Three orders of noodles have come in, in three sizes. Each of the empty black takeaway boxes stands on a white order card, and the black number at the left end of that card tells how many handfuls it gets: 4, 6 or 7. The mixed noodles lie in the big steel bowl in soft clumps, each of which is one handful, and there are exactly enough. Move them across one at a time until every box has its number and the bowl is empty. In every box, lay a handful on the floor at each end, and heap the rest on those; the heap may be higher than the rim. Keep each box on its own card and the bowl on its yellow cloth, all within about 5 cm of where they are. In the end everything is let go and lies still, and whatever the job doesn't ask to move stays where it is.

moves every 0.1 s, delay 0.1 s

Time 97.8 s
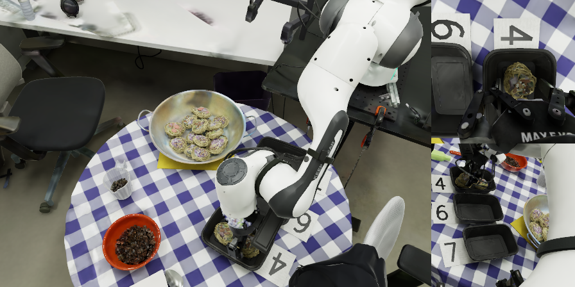C553 R519730332517598488447499415081e581603410

hold
hold
R502499502
R501500502
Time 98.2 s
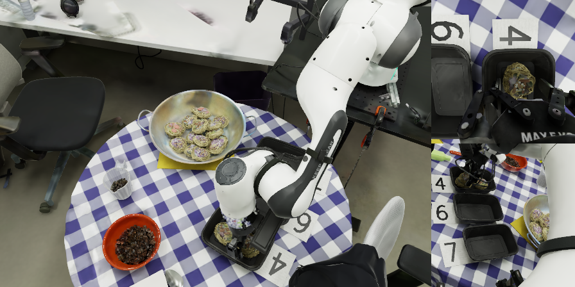C553 R519730332517598488446499416081e581603410

hold
hold
hold
hold
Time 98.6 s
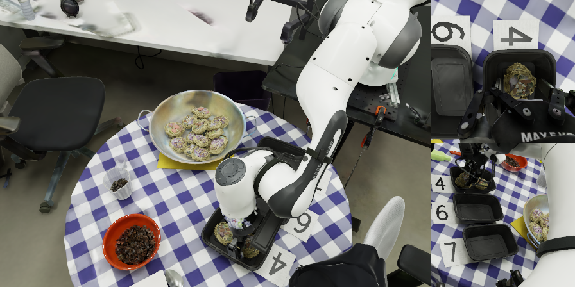C553 R520730332518598488446499416081e581603410

hold
R499496502
R499492503
R499485505
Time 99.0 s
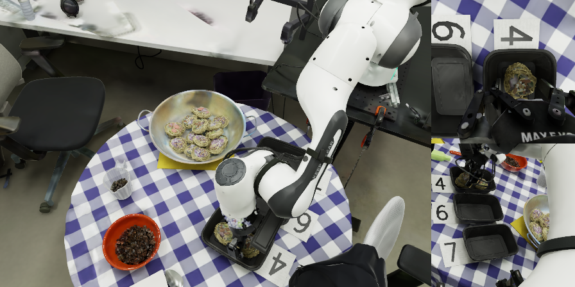C553 R519730332517598488447500415081e581603410

R499478506
R498464508
R499452511501501499500
R496440523502503497500
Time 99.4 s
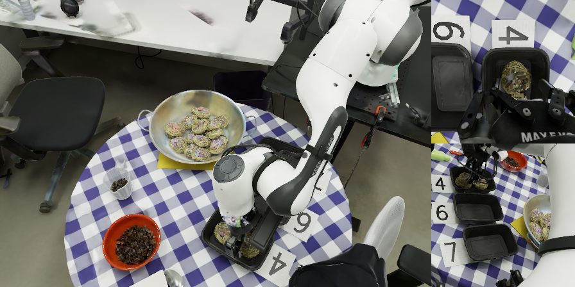C553 R517724331517598487446498416081e581598411

R493433535502505496500
R491443546502506495500
R492456553502506495500
R494468555501506495500
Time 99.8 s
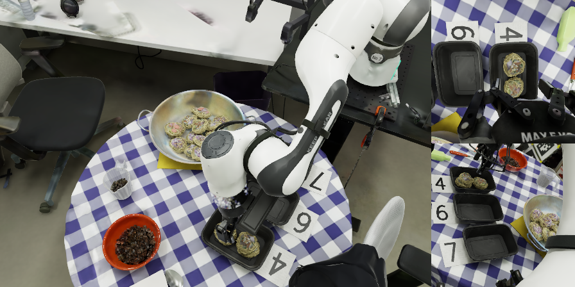C553 R512709338519597488443501418081e580588414

R501481542501504496500
R502489541500503496500
R501492541500503496500
R497494546499503496500
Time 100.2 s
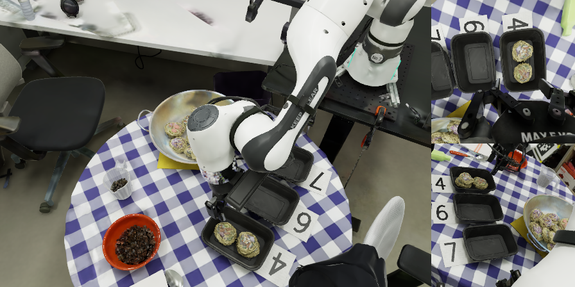C553 R508705351521597489438505422081e577580419

R499493537499503497500
R498492538498503497500
R498492539498504496500
R496493544498504496500
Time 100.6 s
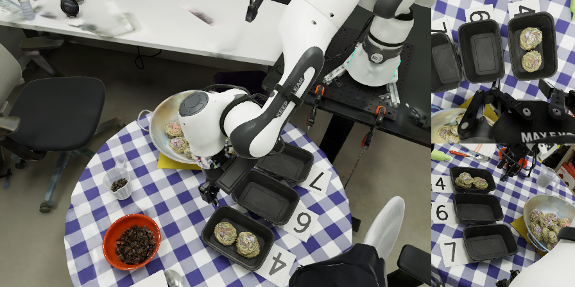C553 R504705362523597489435507425081e575578423

R499493535497503496500
R498494536497503496500
R497494537497504496500
R495494542498504496500
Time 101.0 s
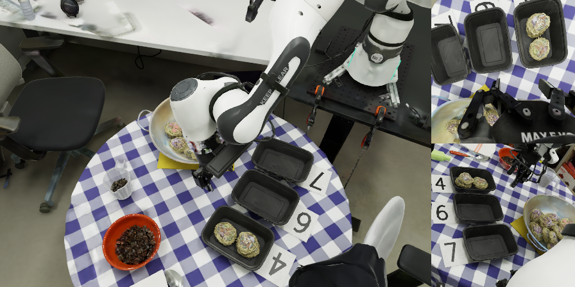C553 R500706373525596488432509427081e572577427

R498494533497503497500
R497494534497504497500
R497494536497504497500
R495494541497505497500
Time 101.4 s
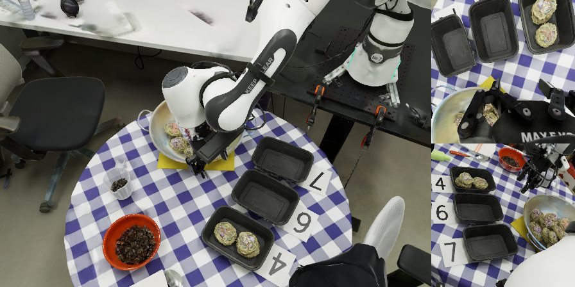C553 R496706383527596488430511430081e570576430

R498493532497503497500
R497493533497504497500
R496493535497504497500
R493494540497505497500
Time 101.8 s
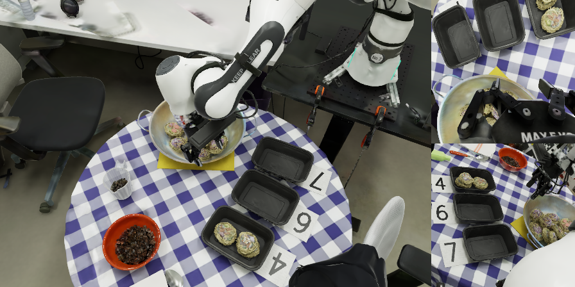C553 R493707394529595487427513433081e567576434

R496494530497504497500
R495495532497504497500
R493496533497504497500
R490497537497504497500
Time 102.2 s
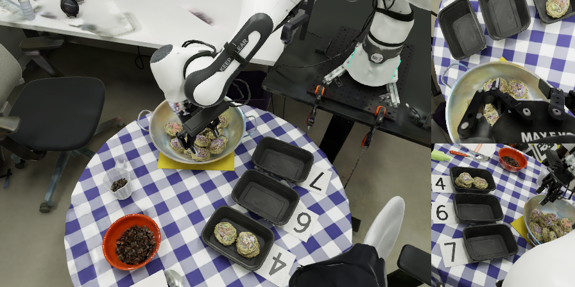C553 R490707405531594486424516437081e565576439

R492497528497503498500
R489498529496504498500
R487500531497504498500
R485502536497504498500
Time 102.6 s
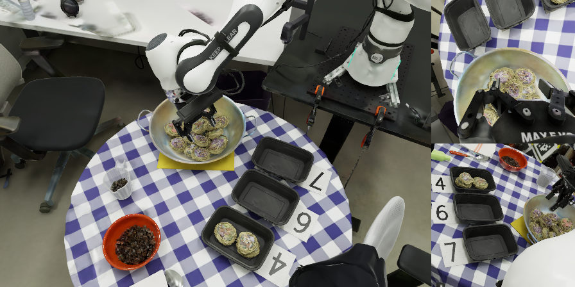C553 R487706417533593485422518440081e562577444

R487503527497503499500
R486503528497503499500
R485503530497504498500
R484503532497504498500
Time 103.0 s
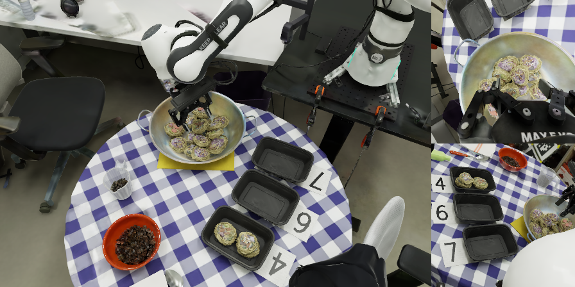C553 R483707428535592484420520444081e560579448

R486503526497503499500
R487503523497503499500
R488503519497502499500
R489502516497502499500
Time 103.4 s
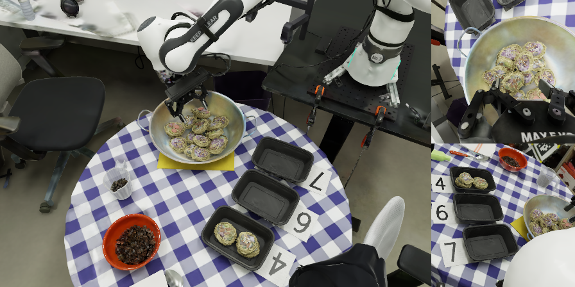C553 R480707438536591482418522447081e557582453

R489502514497502500500
R491502511497501500500
R492501508497501500500
R493501507
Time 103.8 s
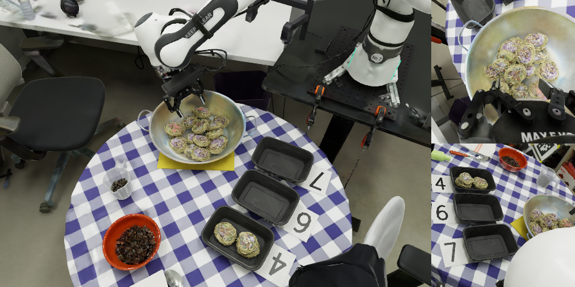C553 R478708442537591482418523448081e556584455

R493501506
R493501506497501500500
R493501506
R494501504
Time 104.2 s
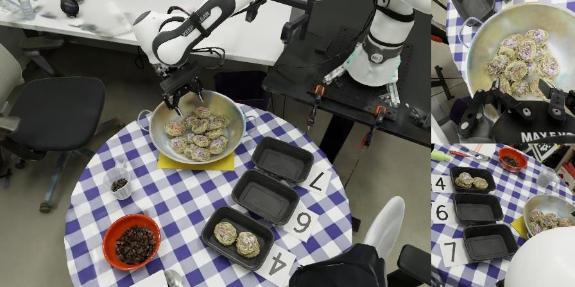C553 R477708445538591481417524449081e555586456

R495500501
R496500499
R497500497
R498500497
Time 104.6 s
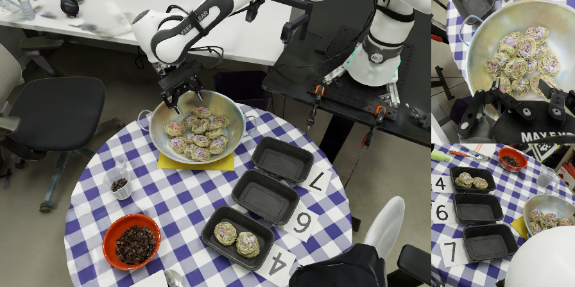C553 R476708446538591481417524450081e555587457

R498500497
R498500498
hold
hold
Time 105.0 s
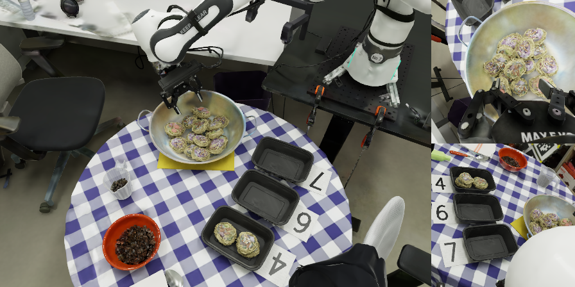C553 R475708446537590478417522449081e555587457

hold
hold
hold
hold
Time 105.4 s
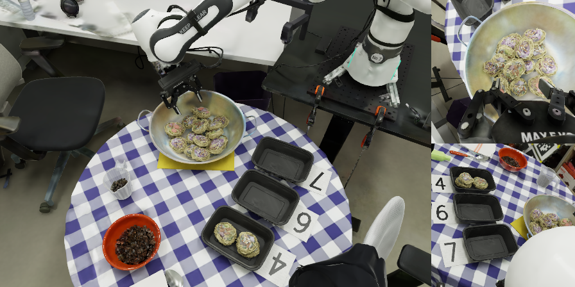C553 R475708445537590478417522449081e555587457

hold
hold
hold
R503506499504507498500
R505512496507513497500
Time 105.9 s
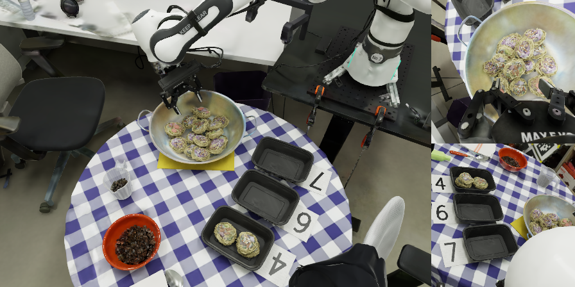C553 R475708445537590479417522449081e555588456

R507518494510518495500
R508522493511521495500
R508524493511521495500
R507525494511520496500
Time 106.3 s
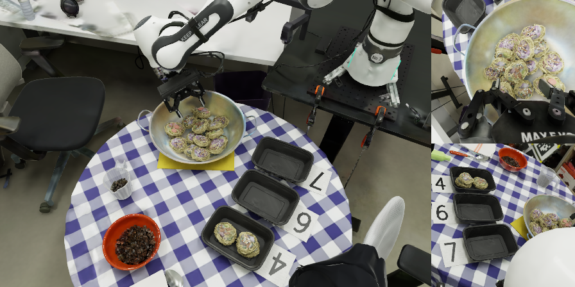C553 R479713443540590480411532467081e555590455

R505527495508515498500
R504528496505509500500
R503527497503505502500
R503525497502504502500
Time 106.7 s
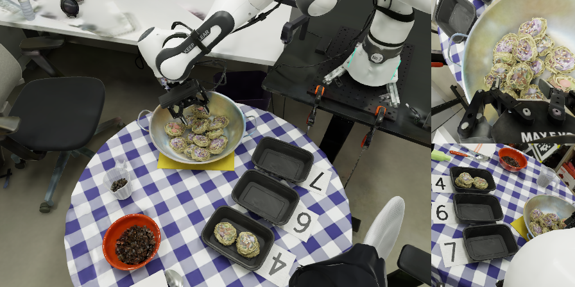C553 R482719442541589481410537477081e554593453

R503522496502503502500
R503519495502503502500
R501516495501503503500
R501514495501503503500
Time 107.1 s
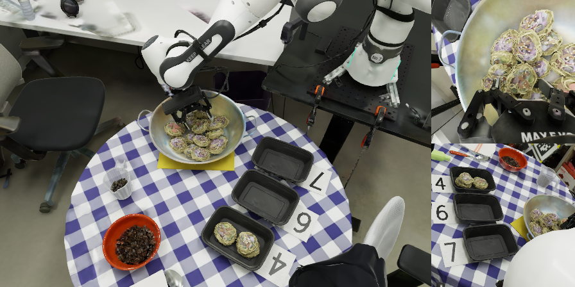C553 R484726441541589482410537478081e554596452

R500511496501503503500
R500509497501503502500
R500506497501503502500
R499504497500503502500
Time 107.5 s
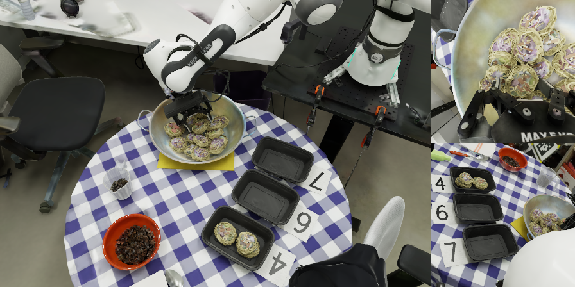C553 R484728441541589482410537479081e554598451

R498503497500503502500
R498503497500503503500
R498503497500502503500
R500502497
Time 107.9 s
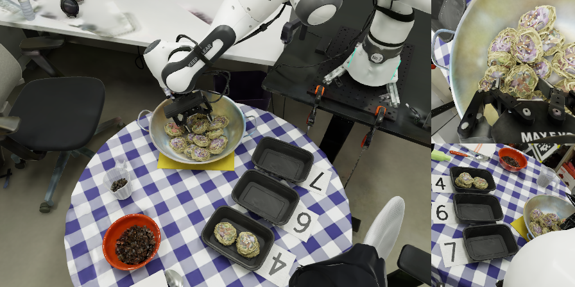C553 R484729441539590482409536479081e554598451

R502500498
R502498499
R502497500
R502497500
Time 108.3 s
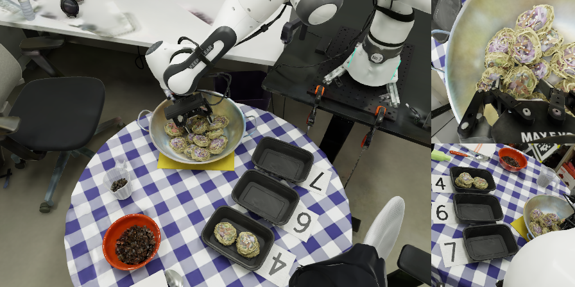C553 R484730440538591482408534481081e554597451

R502497500
R501497501
R500498501500500499460
R499499502500500499460
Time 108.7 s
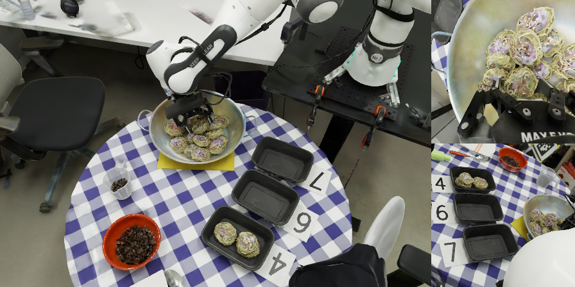C553 R484729440538590481408535481079e554596451

R499500502501500499460
R502502501501499499460
R503503499501499499460
R503503499501499499460
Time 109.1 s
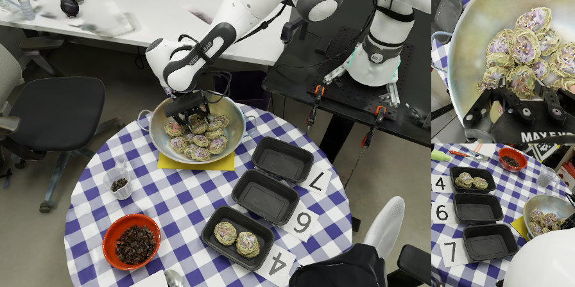C553 R483728440538591481408534481058e554596451

R503503499501499499460
R502503499501499499460
R502503499
R502503499
R502503499
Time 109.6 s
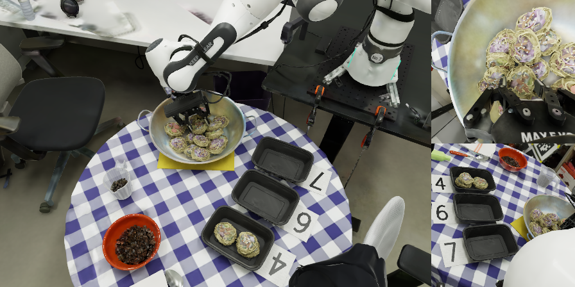C553 R483728440538591481408534481058e554596451

R502503499
R500499500
R499495501
R494481504500499500490
R489467506500498500490
R486453507500491504490
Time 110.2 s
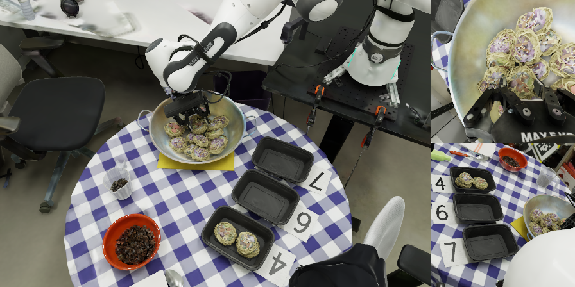C553 R483727440538591482408535480056e555594451

R484443509500485508490
R489438508500480510490
R497437507500478511490
R502439505501477512490
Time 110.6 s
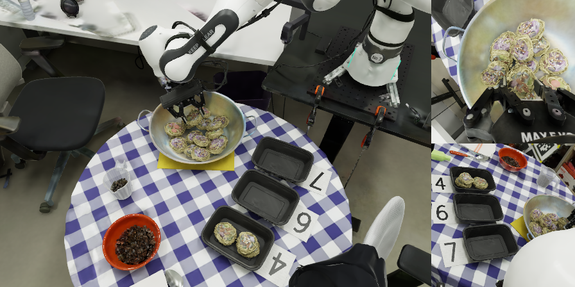C553 R478713441534593487410528466056e557585450

R504441505501476514490
R505457506500483511490
R506471507500489507490
R504484510500494504490
